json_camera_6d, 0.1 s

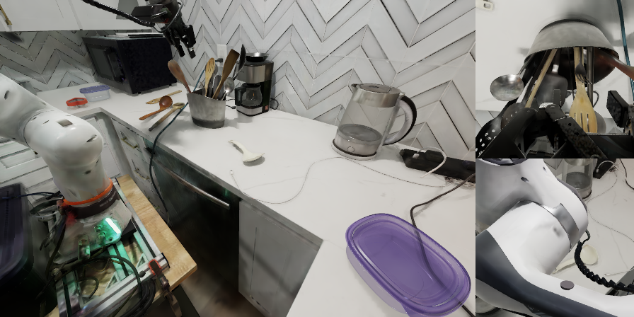R -191 -393 719, 21 59 78, -81 -34 48, 50. Camera 411, 0 -81 -58
{"arm": {"position": [-0.191, -0.393, 0.719], "rotation": [-0.542, 0.736, -0.405, -0.813, -0.337, 0.475], "gripper": 0.050}}

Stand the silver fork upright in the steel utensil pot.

{"done": true}
